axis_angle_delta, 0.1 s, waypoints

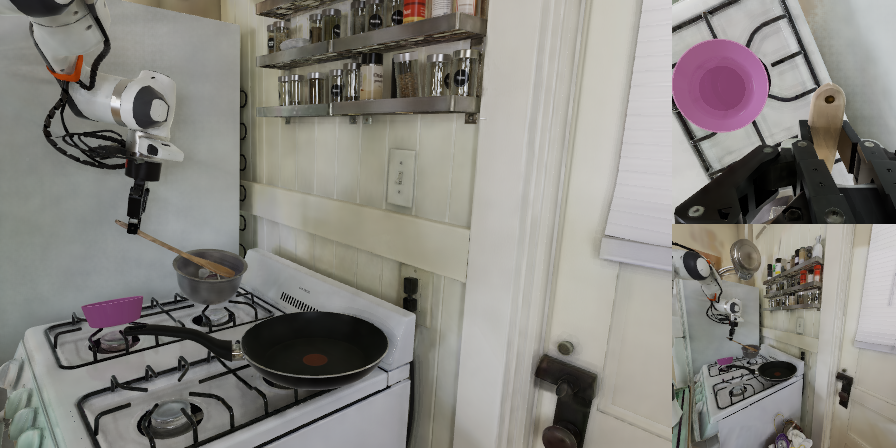R 388 446 235, -17 7 -98, 42 91 -1, 23. Camera 77 -629 456, 64 75 -19, 76 -65 4

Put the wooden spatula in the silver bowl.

position: 0.1 -0.2 -1.5; rotation: 0.45 -0.89 -0.04 0.8; gripper: 0.0
